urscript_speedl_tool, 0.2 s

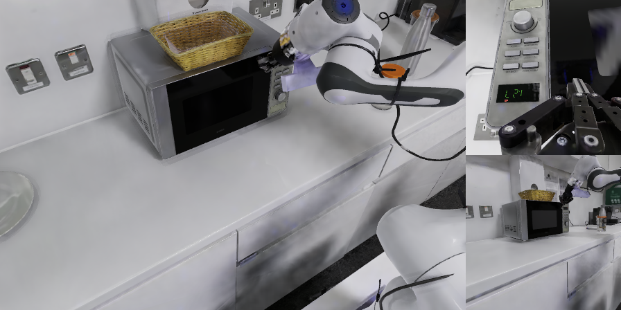R 97 521 852, -30 74 60, -90 -2 -43, 0. Camera 741, 0 71 70, 100 0 0

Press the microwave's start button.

speedl(in_tool([0.043, -0.055, -0.002, -0.04, -0.16, -0.11]), a=5)
rq_move(255)
